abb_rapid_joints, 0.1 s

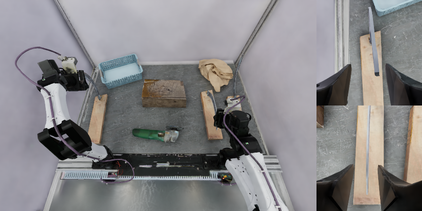R joints 7 26 26 -31 6 4, 217 -291 143, 86 1 -51, 1 -100 -1, 39. L joints 29 87 85 -45 19 21, 361 454 242, 72 1 -70, 1 -100 0, 54. Camera -113 13 855, 49 3 -87, 1 -100 -3
T_ROB_R: MoveAbsJ [6.8,25.8,25.5,-30.9,6.1,4.0], vmax, fine, tool0;
T_ROB_R: g_MoveTo 39.4;
T_ROB_L: MoveAbsJ [29.2,86.8,84.6,-45.4,19.4,20.9], vmax, fine, tool0;
T_ROB_L: g_MoveTo 53.6;

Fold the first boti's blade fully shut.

T_ROB_R: g_MoveTo 38.9;
T_ROB_L: MoveAbsJ [24.0,101.7,111.5,-63.9,12.2,17.2], vmax, fine, tool0;
T_ROB_L: g_MoveTo 52.0;
